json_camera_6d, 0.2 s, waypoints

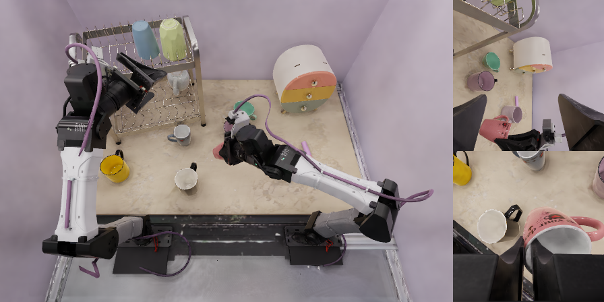R -12 0 816, -60 -28 75, 79 -30 53, 7. L -198 -184 679, 36 -65 67, 56 -43 -71, 88. Camera 954, 1 -49 -87
{"right": {"position": [-0.012, 0.000, 0.816], "rotation": [-0.077, -0.909, -0.409, 0.795, -0.303, 0.526], "gripper": 0.007}, "left": {"position": [-0.198, -0.184, 0.679], "rotation": [-0.750, -0.628, -0.208, 0.555, -0.427, -0.714], "gripper": 0.088}}

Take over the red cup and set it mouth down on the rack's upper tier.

{"right": {"position": [-0.058, -0.069, 0.752], "rotation": [0.171, -0.779, -0.603, 0.625, -0.388, 0.678], "gripper": 0.000}, "left": {"position": [-0.183, -0.129, 0.708], "rotation": [-0.797, -0.564, 0.216, 0.277, -0.659, -0.699], "gripper": 0.089}}
